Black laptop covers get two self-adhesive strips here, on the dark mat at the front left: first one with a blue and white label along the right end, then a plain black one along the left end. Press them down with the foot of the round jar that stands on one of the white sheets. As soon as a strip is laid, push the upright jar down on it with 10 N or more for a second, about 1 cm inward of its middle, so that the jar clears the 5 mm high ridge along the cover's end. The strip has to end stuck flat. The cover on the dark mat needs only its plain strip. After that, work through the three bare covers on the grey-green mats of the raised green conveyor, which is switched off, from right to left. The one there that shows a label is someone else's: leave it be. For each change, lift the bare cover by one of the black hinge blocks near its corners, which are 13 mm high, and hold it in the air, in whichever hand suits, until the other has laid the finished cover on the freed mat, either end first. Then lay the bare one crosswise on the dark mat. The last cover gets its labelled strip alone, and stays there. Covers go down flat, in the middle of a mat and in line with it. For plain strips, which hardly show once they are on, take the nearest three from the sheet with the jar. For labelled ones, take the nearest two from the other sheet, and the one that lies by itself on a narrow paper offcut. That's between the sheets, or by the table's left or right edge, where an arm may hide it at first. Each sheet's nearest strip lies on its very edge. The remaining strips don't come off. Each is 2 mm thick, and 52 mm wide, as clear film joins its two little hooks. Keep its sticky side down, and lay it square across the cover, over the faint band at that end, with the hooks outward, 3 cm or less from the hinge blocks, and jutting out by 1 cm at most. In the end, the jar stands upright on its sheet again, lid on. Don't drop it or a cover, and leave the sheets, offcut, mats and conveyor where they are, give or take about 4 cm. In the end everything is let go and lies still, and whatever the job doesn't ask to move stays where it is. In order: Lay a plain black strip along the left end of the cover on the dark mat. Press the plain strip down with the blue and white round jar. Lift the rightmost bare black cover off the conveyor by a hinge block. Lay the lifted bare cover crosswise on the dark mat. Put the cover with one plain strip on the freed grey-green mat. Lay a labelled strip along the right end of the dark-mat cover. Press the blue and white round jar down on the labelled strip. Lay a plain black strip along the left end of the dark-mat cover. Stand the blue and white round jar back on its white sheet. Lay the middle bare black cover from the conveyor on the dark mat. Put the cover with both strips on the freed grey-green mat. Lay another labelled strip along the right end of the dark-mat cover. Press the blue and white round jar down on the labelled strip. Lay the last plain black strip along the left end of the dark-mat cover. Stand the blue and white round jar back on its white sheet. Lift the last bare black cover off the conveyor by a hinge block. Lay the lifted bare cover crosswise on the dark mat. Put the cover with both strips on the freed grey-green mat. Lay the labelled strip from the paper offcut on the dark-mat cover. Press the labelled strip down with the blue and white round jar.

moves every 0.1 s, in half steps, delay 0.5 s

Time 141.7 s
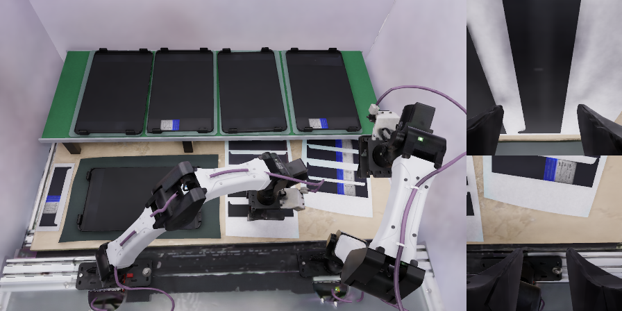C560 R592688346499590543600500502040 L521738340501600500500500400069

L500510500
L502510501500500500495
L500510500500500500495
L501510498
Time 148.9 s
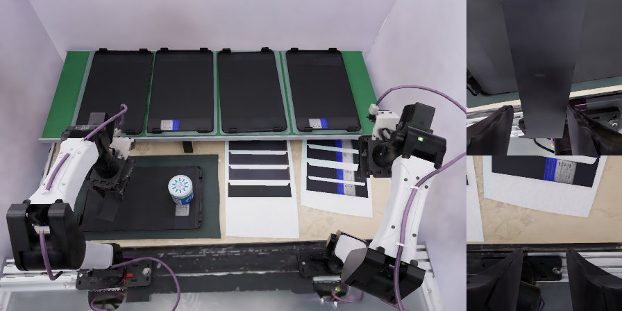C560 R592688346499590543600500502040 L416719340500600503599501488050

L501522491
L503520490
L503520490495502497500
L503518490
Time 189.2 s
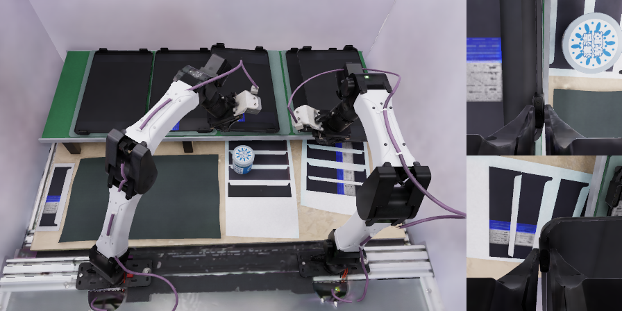C560 R571696376472596507493491599010 L502706392553585507504506400010

L536458516510506473492
L536460516510506473492
L534460514509506474492
L531458512509506477492
L526458509510506480492
L519464504506504485492
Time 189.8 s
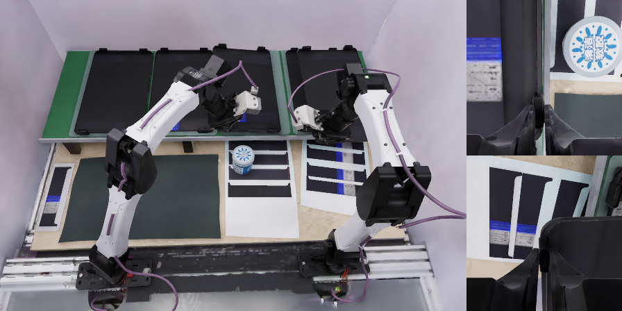C560 R571696376472596507493491599010 L503707393554584507504506400010

L512470501505502489492
L504478498503502495492
L498488499
hold
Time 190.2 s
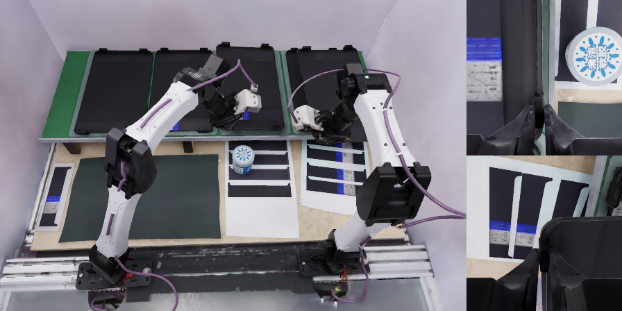C560 R571696376472596507493491599010 L505706394559580507503507400010

L496506499
L496508499
L497508500
L496506499
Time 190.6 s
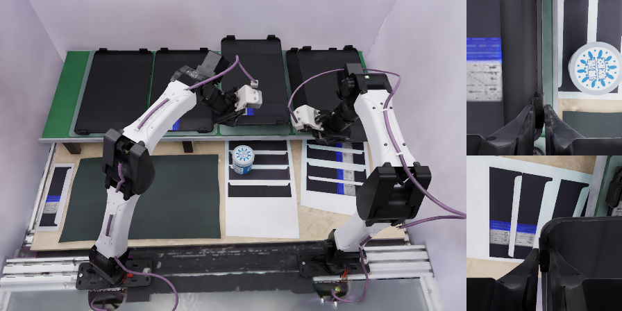C560 R571696376472596507494491599010 L508701394565576509501510401010

L497506500
L497506500
L499506502
L499504504
L499506504
L499506504
L500514503
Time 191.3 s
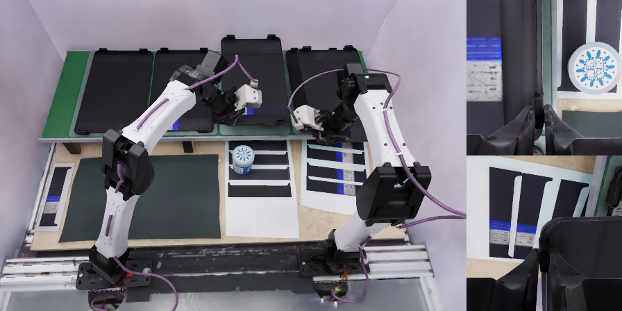C560 R571696376472596507494491599010 L507701394564576508501509400010

L499520502
L499530502496498502492
L499542502493498503492
L500552503492498504492
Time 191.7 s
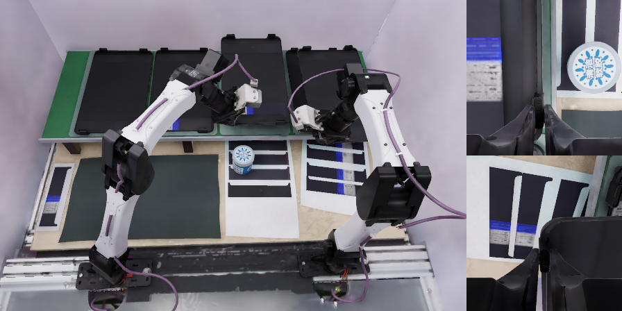C560 R571696376472596507494491599010 L507700394564576508501510400010

L500562503489498505492
L502566501487498505492
L500566500487500505492
L500558497487500505492
L500548497488500503492
L501538496489500502492
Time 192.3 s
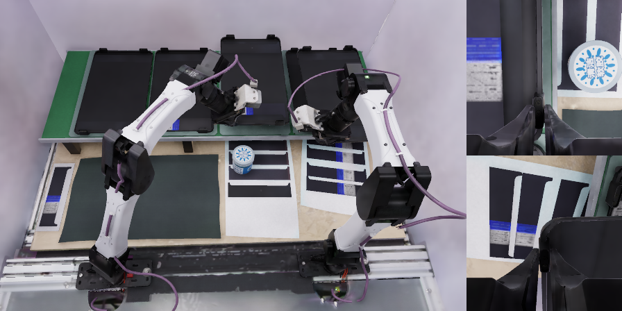C560 R571696376472596507494491599010 L507702394564576508501509400010

L502532494489500502492
L502526494492500501492
L502520494492500501492
L502516494493500500492
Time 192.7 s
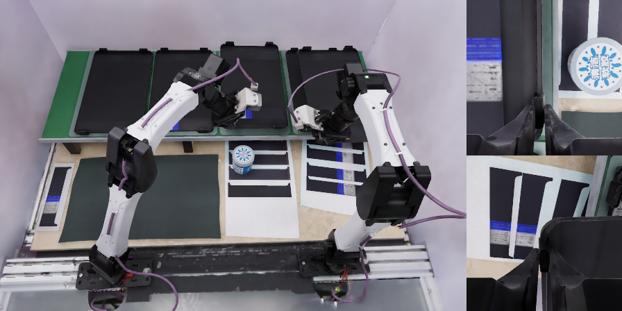C560 R572696376472596507494491599010 L507707395562578506502506400010

L502516494493500500492
L503516492493500500492
L502516494493500500492
L502512494493500500492
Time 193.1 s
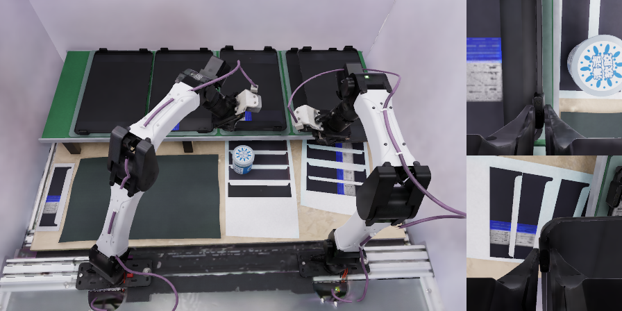C560 R572696376472596507494491599010 L507709395562579504502504400010

L502510494
L503508492
L501508491
L500508490
